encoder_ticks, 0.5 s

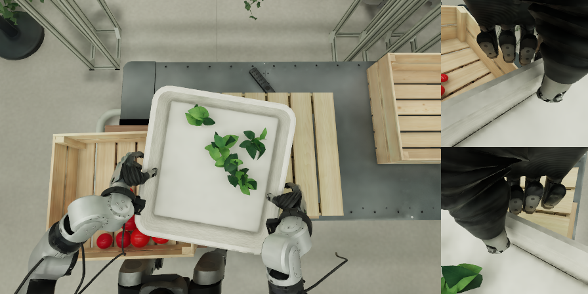R joints -18 -57 3 0 17 77 17, 291 -330 409, 33 54 -78, 43 -82 -38, 28, tips -9 72 139, -8 116 143, -14 81 89, -26 80 83, -44 85 83. L joints -64 14 -41 16 -73 84 67, 364 -25 414, 23 -67 -71, 74 59 -32, 28, tips -2 76 138, -2 118 140, 6 83 88, 19 85 82, 36 92 81. Camera 306 -191 1027, 17 -1 -99, -2 -100 1
1844,1400,2083,2047,2243,2924,2245,28,-9,72,139,-8,116,143,-14,81,89,-26,80,83,-44,85,83,1318,2212,1587,2236,1216,3006,2816,28,-2,76,138,-2,118,140,6,83,88,19,85,82,36,92,81

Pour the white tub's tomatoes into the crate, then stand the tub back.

1696,1378,2297,2508,2166,2632,2433,0,-9,72,139,-8,116,143,-14,81,89,-26,80,83,-44,85,83,1168,1997,1416,2679,1340,2862,2500,0,-1,76,138,-2,117,140,6,83,88,19,85,82,36,92,81
